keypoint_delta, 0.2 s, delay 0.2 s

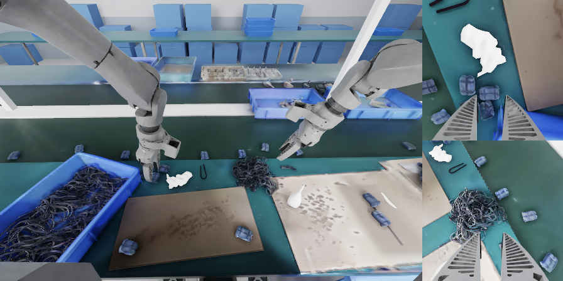R 281 484 468, -31 94 15, 44 0 90, 44. L -231 547 420, -21 98 3, -18 0 -98, 54. Base. Camera 596, 0 67 75, 100 0 0

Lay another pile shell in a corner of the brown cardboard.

R500500500498500496502500504 L496513501499500497502499506 B500500500
